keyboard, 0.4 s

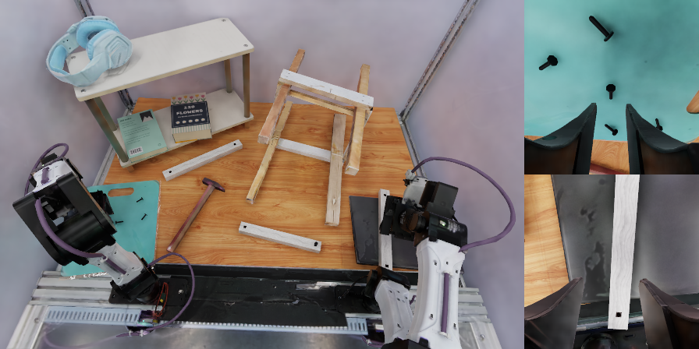R 380 719 324, 11 82 56, 98 0 -19, 56. L -441 794 382, -11 99 -1, -26 -2 96, 23. Camera 846, 2 82 57, 100 -3 0

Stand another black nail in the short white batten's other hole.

R> x1 L> d1 f1 s1
